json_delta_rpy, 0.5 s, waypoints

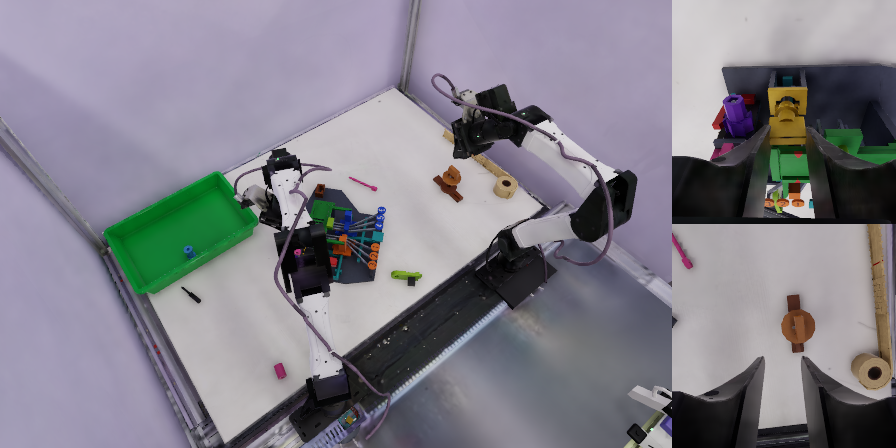R 277 -341 209, 65 -10 -76, -14 -99 1, 32. L 399 141 105, 15 16 -98, 66 -75 -2, 32. Camera -167 411 1055, 45 -33 -83, -60 -80 0

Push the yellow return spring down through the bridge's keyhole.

{"right": {"position": {"x": 0.0, "y": 0.0, "z": -0.1}, "rotation": {"roll": 0.4, "pitch": 0.2, "yaw": 0.1}}, "left": {"position": {"x": 0.0, "y": 0.0, "z": 6.0}, "rotation": {"roll": -0.5, "pitch": -1.4, "yaw": 0.6}, "grip": 0.00}}
